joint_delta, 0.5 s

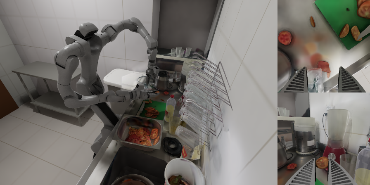R joints -88 -11 -32 -115 -3 -13 10, 470 163 211, 71 68 -17, 69 -72 3, 30. L joints -69 72 165 -116 -90 60 -1, 351 395 156, 0 1 -100, -56 -83 -1, 78. Camera 656 -802 878, -28 77 -56, 94 34 0

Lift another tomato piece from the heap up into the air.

R482489548485519502492496 L583544489507592461480501
